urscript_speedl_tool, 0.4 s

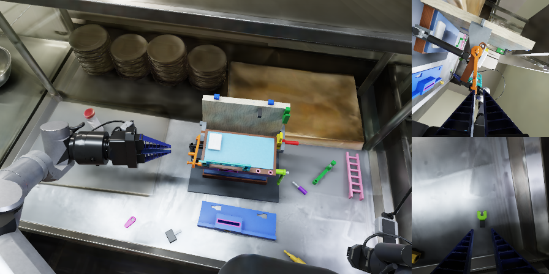R 406 813 105, 10 95 28, 95 0 -32, 31. L -102 669 360, 99 9 7, 5 -92 39, 15. Camera 851, 0 86 51, 100 0 0

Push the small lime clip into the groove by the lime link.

speedl(in_tool([-0.004, -0.001, 0.019, 0.00, 0.00, 0.00]), a=5) # right
rq_move(178) # right
speedl(in_tool([0.000, 0.000, 0.000, 0.00, 0.00, 0.00]), a=5) # left
rq_move(219) # left
